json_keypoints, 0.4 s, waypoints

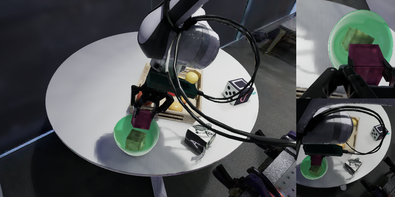R 531 241 128, -3 45 -89, 52 77 37, 49. Camera 202 473 613, 56 -43 -71, -60 -80 1
{"arm": {"points": [534.1, 187.6, 235.7, 513.0, 214.6, 115.6, 549.1, 267.7, 141.1]}}

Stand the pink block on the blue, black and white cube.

{"arm": {"points": [495.5, 81.2, 293.1, 494.0, 105.1, 174.7, 505.3, 130.1, 183.0]}}
